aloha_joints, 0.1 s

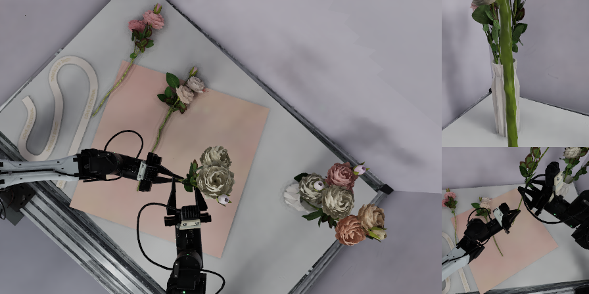R joints 37 93 83 13 -8 10, 404 -64 437, 70 71 6, -71 69 16, 44. L joints -43 112 77 38 20 -2, 390 -39 293, 46 -89 3, -89 -46 -2, 4. Camera 460 -122 1350, 6 5 -100, 66 -75 0
[-0.756, 1.960, 1.343, 0.672, 0.346, -0.037, 0.04, 0.638, 1.615, 1.456, 0.227, -0.137, 0.167, 0.46]

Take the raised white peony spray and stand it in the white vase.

[-0.756, 1.960, 1.343, 0.672, 0.346, -0.037, 0.00, 0.638, 1.615, 1.456, 0.226, -0.137, 0.167, 0.41]
